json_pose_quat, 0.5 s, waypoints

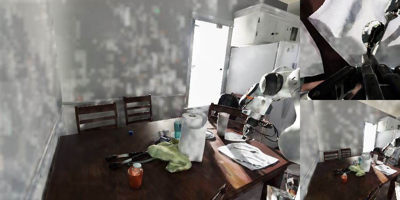R 240 -681 87, 23 9 -97, -30 95 1, 7. Camera 185 571 588, 60 -77 -22, -79 -62 3
{"arm": {"position": [0.240, -0.681, 0.087], "rotation": [0.122, -0.149, 0.981, 0.025], "gripper": 0.007}}

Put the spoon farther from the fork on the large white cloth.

{"arm": {"position": [0.216, -0.738, 0.029], "rotation": [0.129, -0.040, 0.991, 0.007], "gripper": 0.000}}
